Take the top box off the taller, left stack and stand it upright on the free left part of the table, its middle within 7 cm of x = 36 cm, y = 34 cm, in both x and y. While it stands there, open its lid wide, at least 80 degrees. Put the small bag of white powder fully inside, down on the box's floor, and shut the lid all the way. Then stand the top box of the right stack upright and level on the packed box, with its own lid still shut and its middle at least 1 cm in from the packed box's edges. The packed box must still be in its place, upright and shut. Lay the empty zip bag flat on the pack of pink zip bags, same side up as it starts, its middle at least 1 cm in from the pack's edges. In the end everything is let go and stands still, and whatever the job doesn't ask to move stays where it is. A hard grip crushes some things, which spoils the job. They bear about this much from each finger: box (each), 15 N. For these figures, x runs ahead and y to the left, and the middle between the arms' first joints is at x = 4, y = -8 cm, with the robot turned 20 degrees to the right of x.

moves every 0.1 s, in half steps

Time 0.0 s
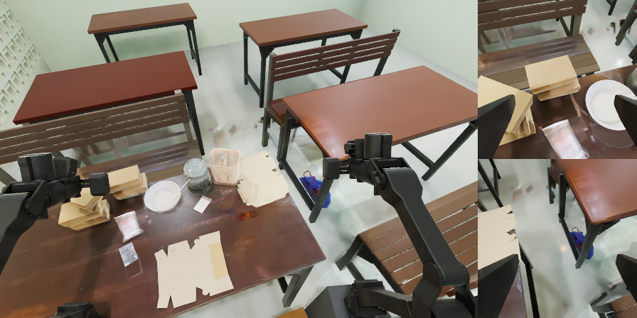C548 R580646374496566575600501505087 L380642360497564576600500504086

hold
L497502503499502504500
L494504504496504509500
L491504507493508517500
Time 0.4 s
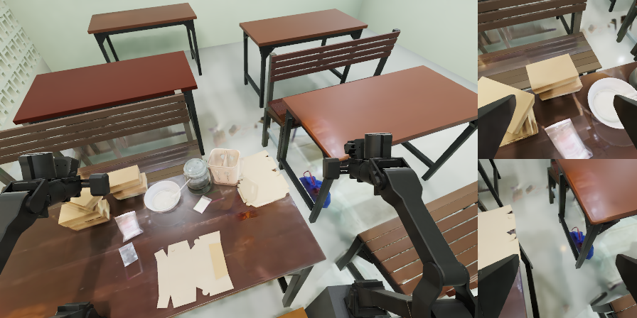C548 R580646374496566575600501505086 L379642361496566575600504502085

L487504510490510520500
L483508510489512523500
L480510512487514527500
L478510513484518530500
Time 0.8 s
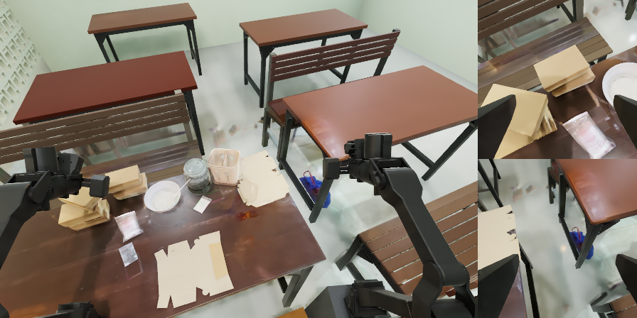C548 R580646374496566575600501505086 L376644363492571570598520491085

L477512515483520532500
L474514516480522533500
L473516515477526536500
L471518514474528537500
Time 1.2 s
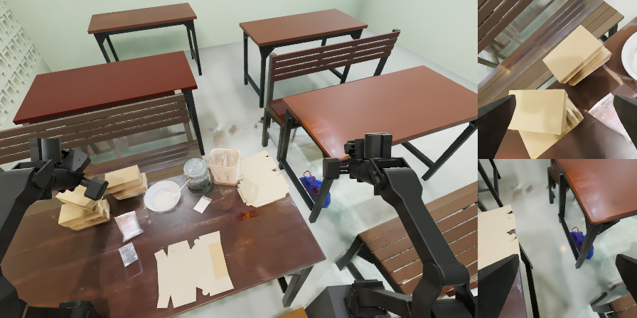C548 R580646374496566575600501505086 L371647366486578561587539470085

L468520515473530536500
L468522515471532536500
L467522513471534536500
L467524513470536533500
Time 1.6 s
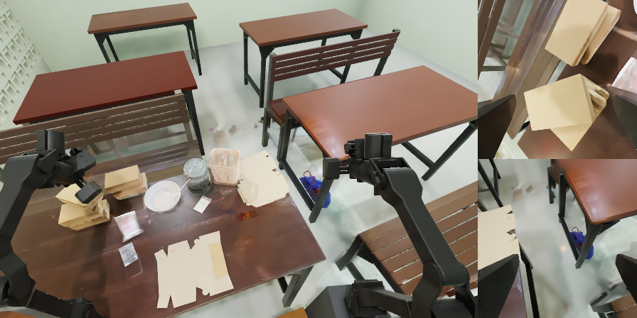C548 R580646374496566575600501505086 L364652369479585549566549443085

L467524513468538532500
L466524510467540530500
L467526508465540529500
L467526508464540526500
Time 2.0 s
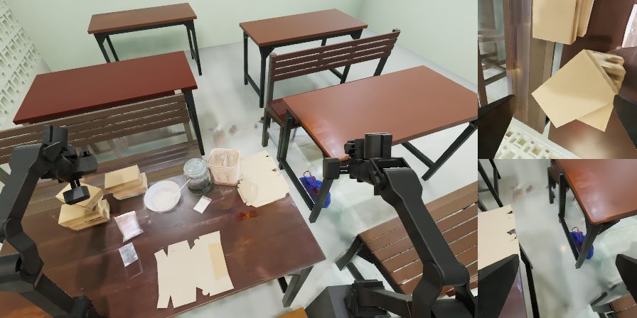C548 R580646374496566575600501505086 L358657371474590535537543417085

L467526506464540525500
L470524505466540521500
L470524505467538519500
L471524503468538515500
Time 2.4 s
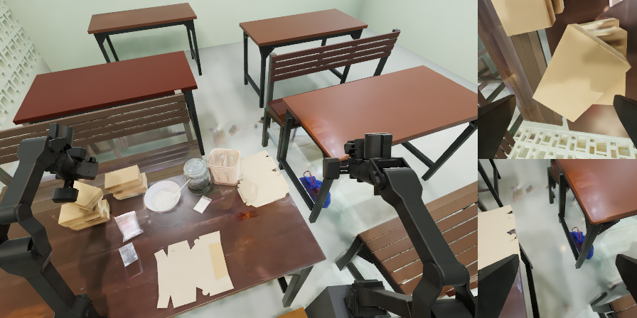C548 R580646374496566575600501505086 L352662372469593521507524403085

L471522502469536513500
L474520500471534512500
L477520499472530510500
L481518499475528507500
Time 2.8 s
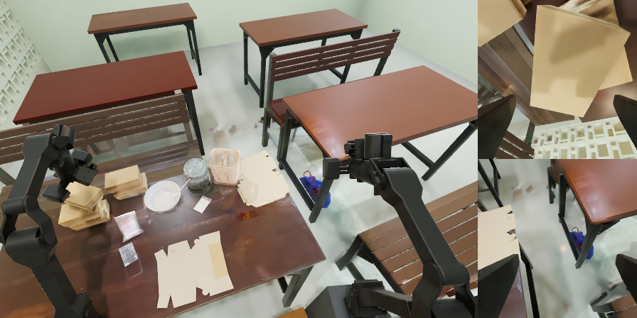C548 R580646374496566575600501505086 L347666372466594510483505402085

L483516500478526506500
L486512499481522503500
L489510500486516503500
L490508498490510503500
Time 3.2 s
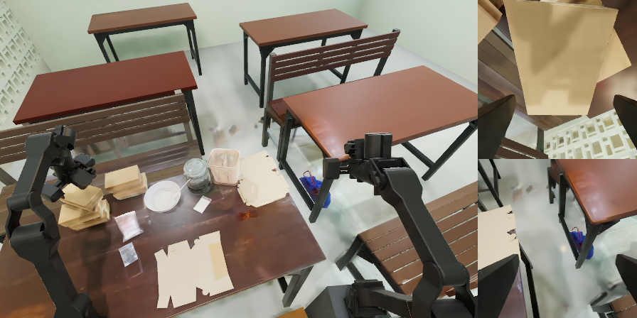C548 R580646374496566575600501505086 L344669372465594504469493405085

L494504500495506502500
hold
hold
hold
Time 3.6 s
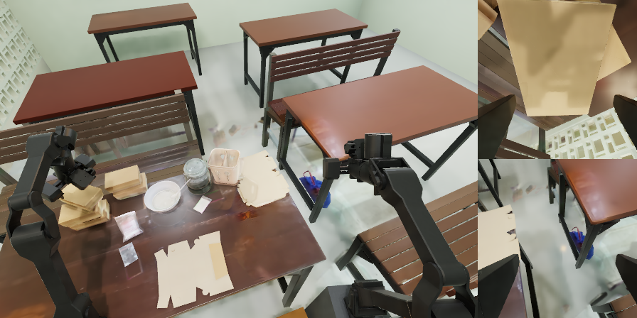C548 R580646374496566575600501505086 L344669372465594503468491406085

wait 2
L501506503
L503514503
L505522504
L505524504498502499500
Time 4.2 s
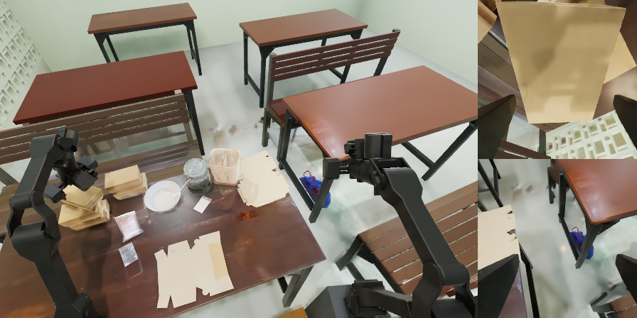C548 R580646374496566575600501505086 L344672373465594503467491406085

L504514501
L503512499
L503516499
L501516498
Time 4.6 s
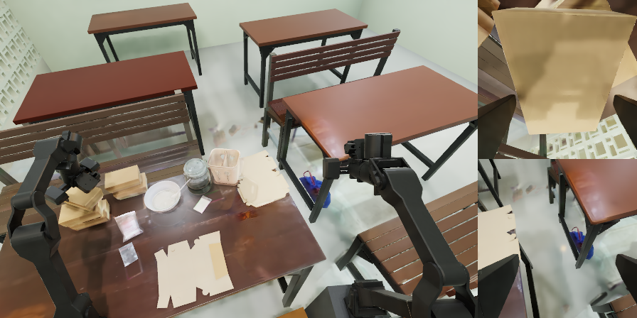C548 R580646374496566575600501505086 L345675372465594503467490406085

L498514495
L499512497
L498512499
L500512500
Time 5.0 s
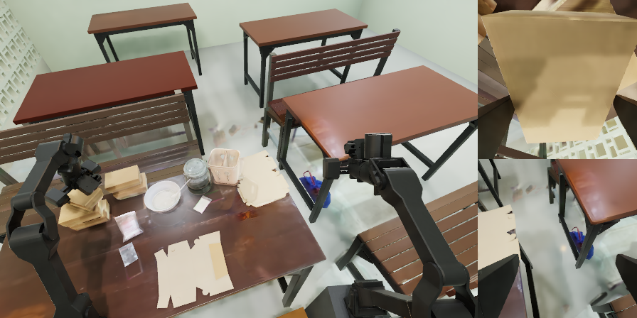C548 R580646374496566575600501505086 L345678372465594503467490406085

L500510500
L500510500
L500510500
L500510500
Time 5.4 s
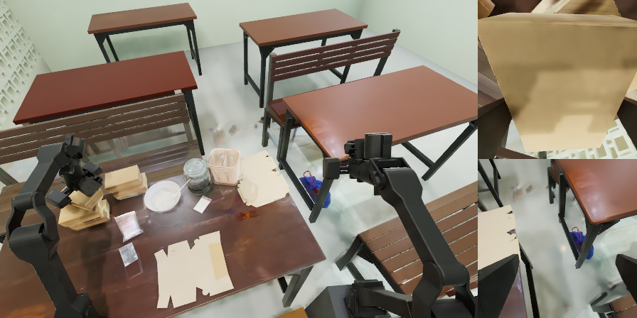C548 R580646374496566575600501505086 L345680372465594503467490406085

L500506500
hold
hold
L500498500502500501495
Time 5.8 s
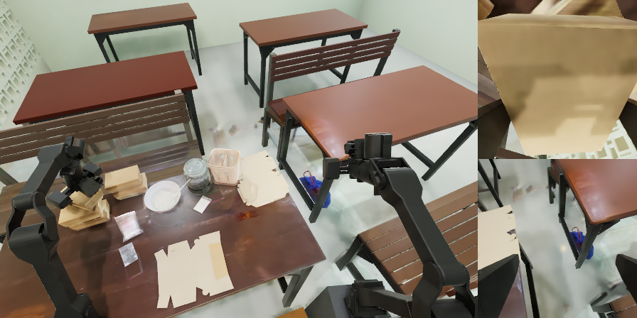C548 R580646374496566575600501505086 L345680372465594503467490406085

L500498500502500501495
L500500500500502500495
L500500500500500500495
L500500500500500500495
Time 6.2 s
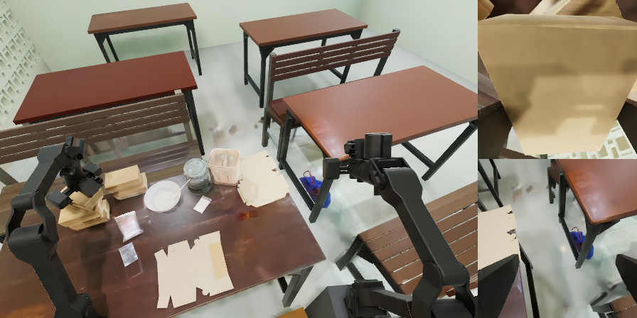C548 R580646374496566575600501505086 L345680372465594503466491406080

L500500500500500500495
L500494500500500500508
L502486501
L500482500
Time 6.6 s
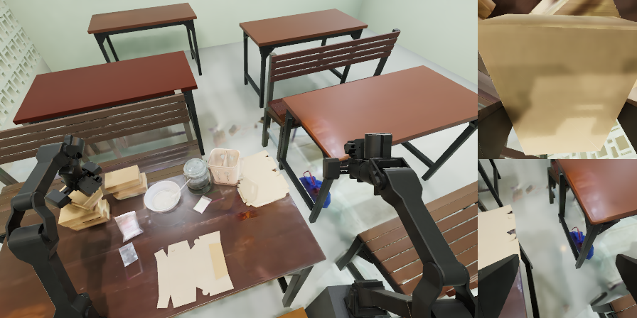C548 R580646374496566575600501505086 L345678372465594503466491406079

L500482500
L501490498
L500496500
hold
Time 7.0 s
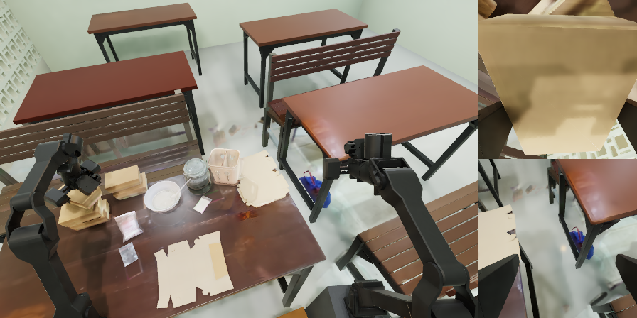C548 R580646374496566575600501505086 L345677372465594503466491406080

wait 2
L499500493501496498500
L497498475501486496500
L496498451502474494500
L494496429500460494500
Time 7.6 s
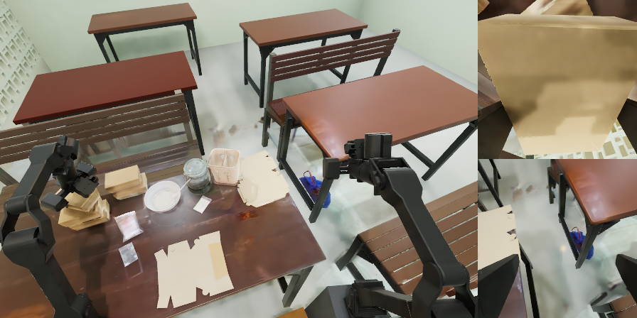C548 R580646374496566575600501505086 L344676366467594500478492403080

L496498412501452492500
L499496400503444493500
L503500396501442492500
L508502398500442494500
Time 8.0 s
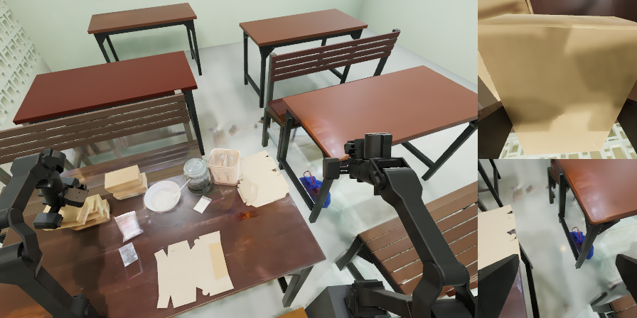C548 R580646374496566575600501505086 L344675346473596489517493402080

L513504404500446496500
L513506415499454497500
L511504435499464497500
L507502462501478498500
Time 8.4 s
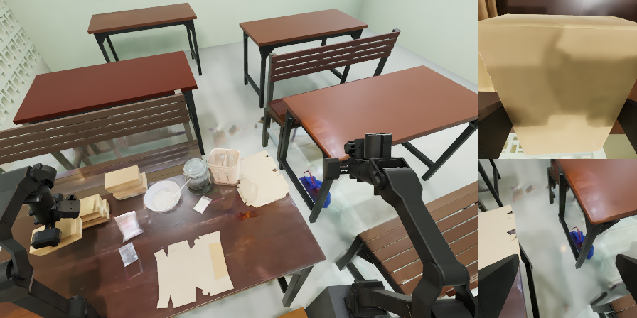C548 R580646374496566575600501505086 L346676330480596481545492411080

L504500484500490500500
L501500496
hold
hold
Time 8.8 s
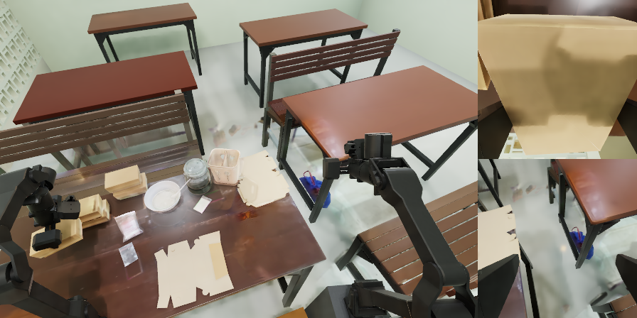C548 R580646374496566575600501505086 L347676329480596481547492412080

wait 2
L499506497500496500500
L494524487500480500500
L492546471498460499500
L491566458496444499500
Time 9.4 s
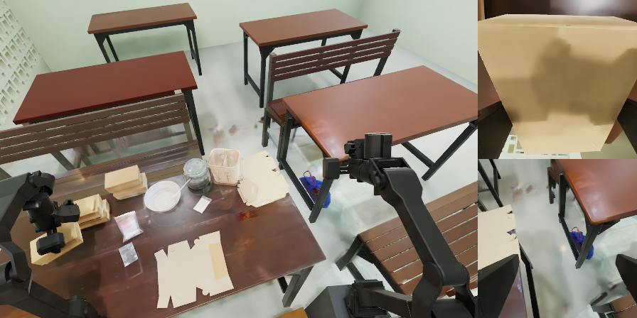C548 R580646374496566575600501505086 L345682325484596476562491422080

L495576448496434499500
L498578441494430500500
L503574439493430501500
L508564443493438501500
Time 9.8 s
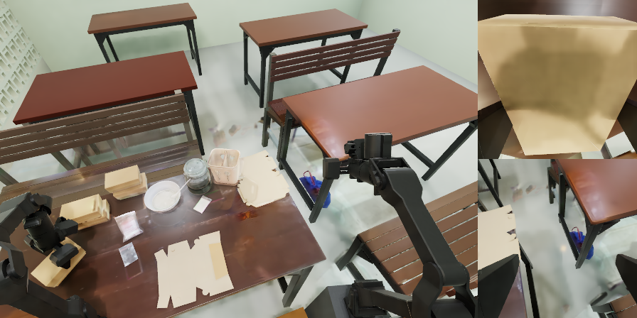C548 R580646374496566575600501505086 L345697314496594467591490460080

L510550452493452501500
L507530471496470500500
L503512486497488501500
L501504496
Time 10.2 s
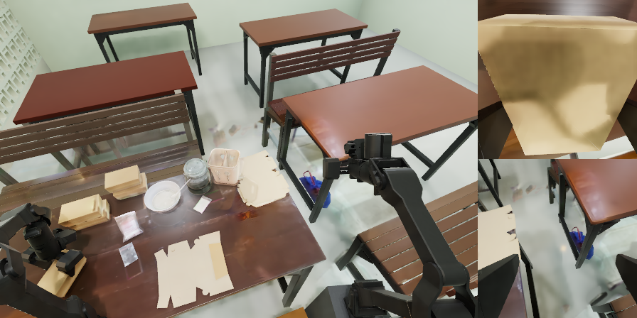C548 R580646374496566575600501505086 L346702309502593464597489478080

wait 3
L500504500
L502506501
L500508500
L500506500
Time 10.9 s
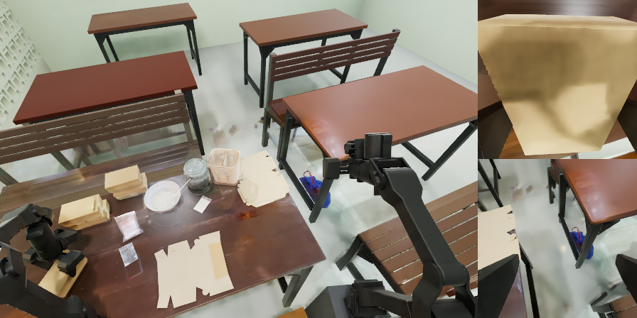C548 R580646374496566575600501505086 L346703309502593464597489477080

L500508500
L501508498
L501510498
L500506500
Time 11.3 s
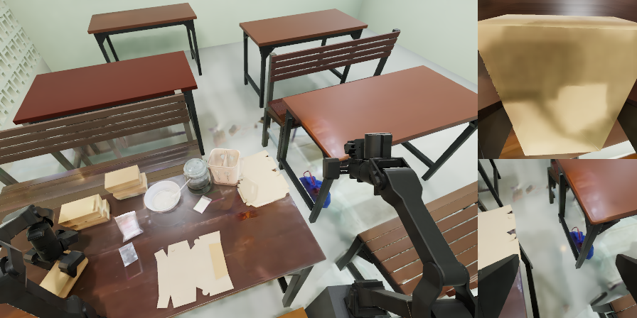C548 R580646374496566575600501505086 L346705309502593464597490477080

L500504500500500500514
L501502498501500498506
hold
hold
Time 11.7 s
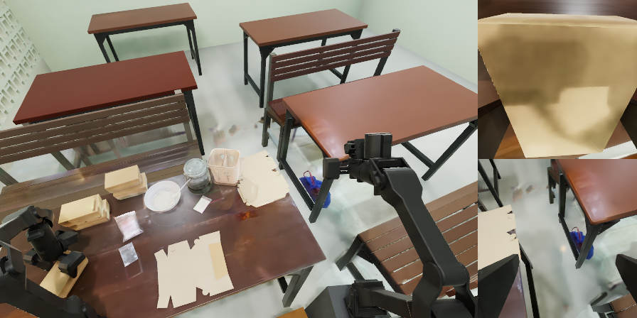C548 R580646374496566575600501505086 L346705309502593465597489478086

hold
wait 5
L499496502509500504500
L499492502517500505500
L499490502527500507500
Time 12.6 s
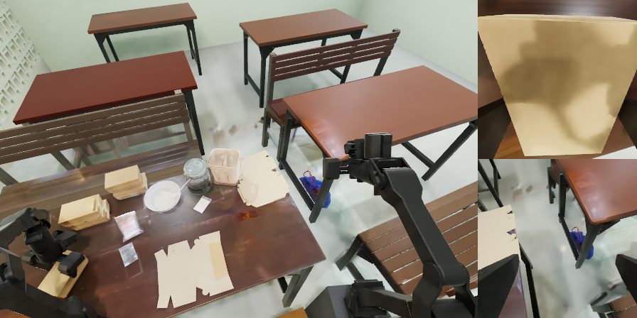C548 R580646374496566575600501505086 L346704309500596472597493477086

L497488503536500508500
L499492502538500508500
L499496502538500508500
L499498502536502508500
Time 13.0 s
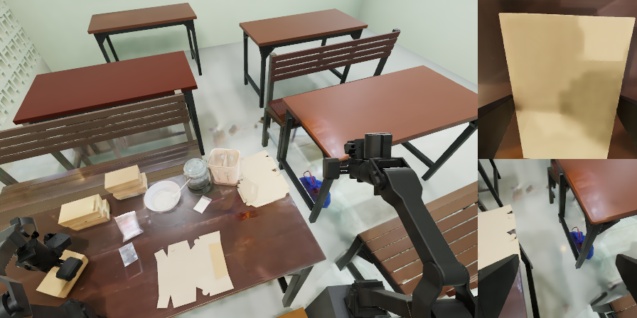C548 R580646374496566575600501505086 L346702309494600498597505477086

L497500501537504510500
L499500502537504510500
L499498502538504508500
L499498502530506506500
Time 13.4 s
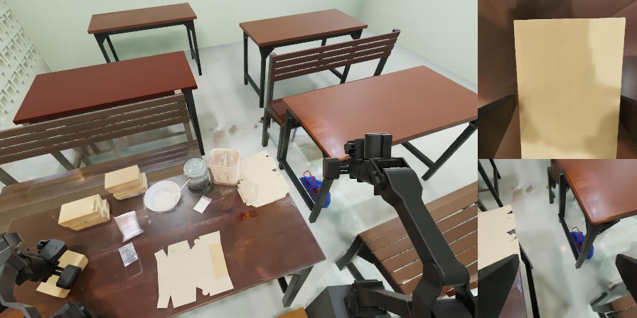C548 R580646374496566575600501505086 L346702310488596524596517477086

L500498500525506508500
L500500500514502503500
hold
hold
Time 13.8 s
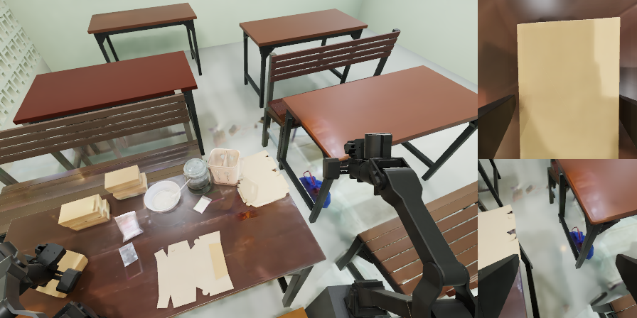C548 R580646374496566575600501505086 L346702310486594532595522477086

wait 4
L502500501500500500495
L500500500500500500495
L500500500500500500495
L500500500499500502495
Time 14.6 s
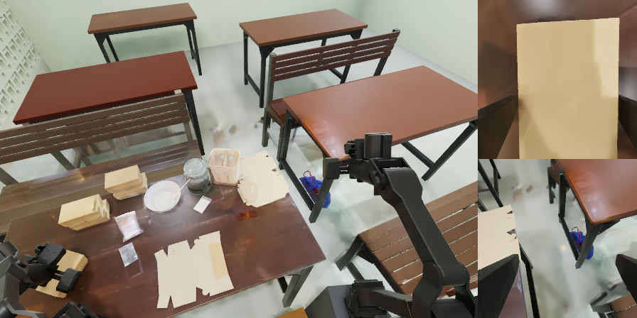C548 R580646374496566575600501505086 L346702310486594532595522477082

L500500500500500500495
L501498498497500490508
L503494499496500483500
L503488499493500474500
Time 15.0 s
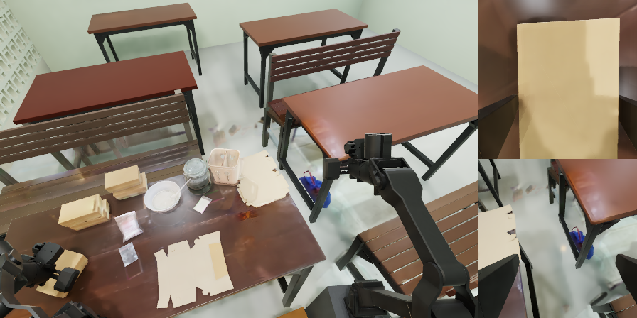C548 R580646374496566575600501505086 L346701310496596529597511477081

L500484500492500467500
L500484500493500465500
L500486500491502464500
L500486500491502464500
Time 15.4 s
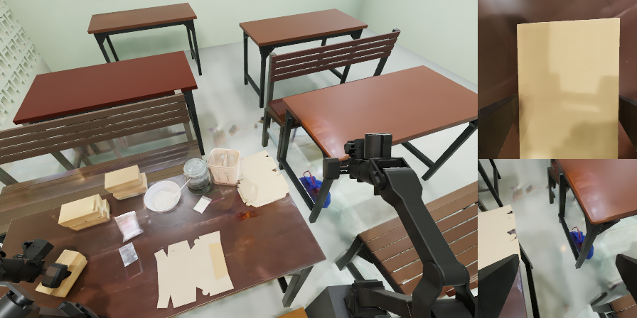C548 R580646374496566575600501505086 L346698310518595524597488477081

L498486499493500465500
L498488499493500465500
L497488501491500464500
L497486501491500464500
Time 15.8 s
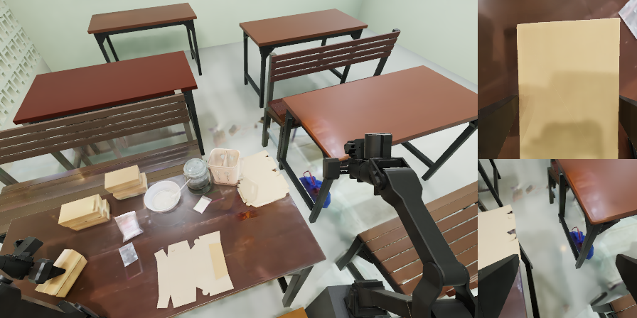C548 R580646374496566575600501505086 L345696310541589519590463478081

L496486500491500462500
L496490500493500469500
L497492501494500476500
L500496500496502488500
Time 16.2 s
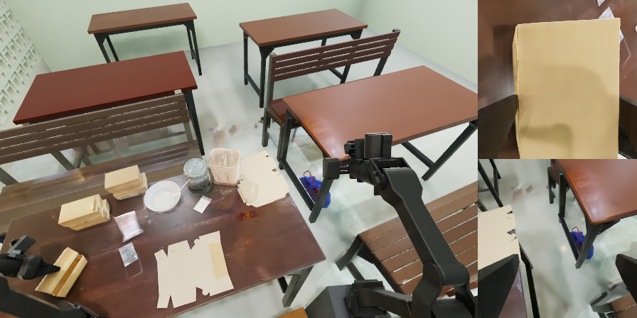C548 R580646374496566575600501505086 L344694310557580515582445481081

hold
L499500502500500500514
hold
hold
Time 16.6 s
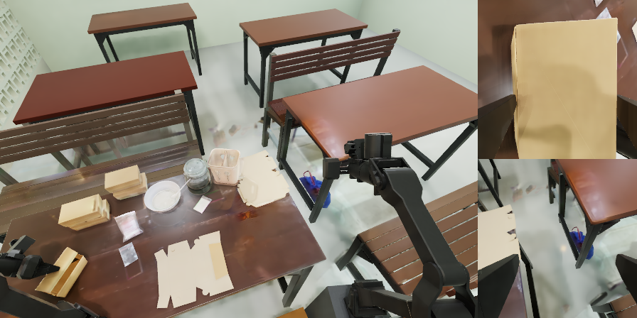C548 R580646374496566575600501505086 L344694310558580515581445480085

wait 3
L498498499
L496494499
L494492498
L494492498
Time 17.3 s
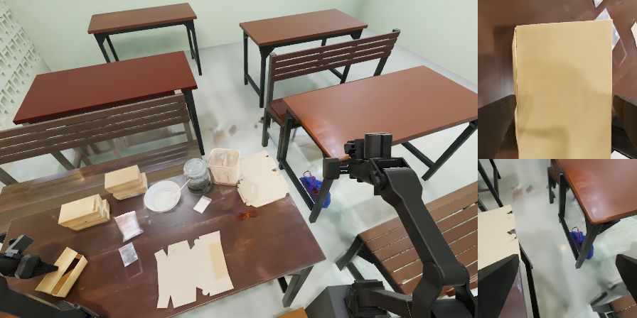C548 R580646374496566575600501505086 L344693310558580515581445481085

L496496499
hold
hold
hold
L499498502505498509500
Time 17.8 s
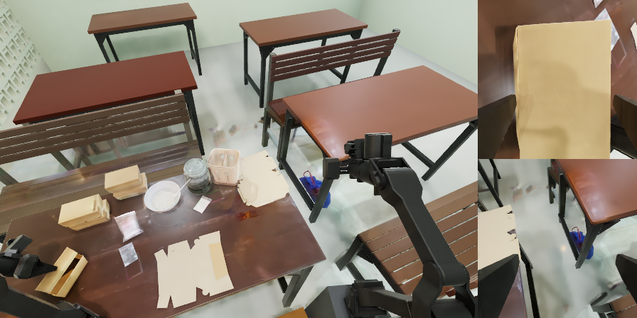C548 R580646374496566575600501505086 L343692310558580515581445480085

L500498504508496518500
L503496503510494528500
L502494505513494533500
L506494502514496536500
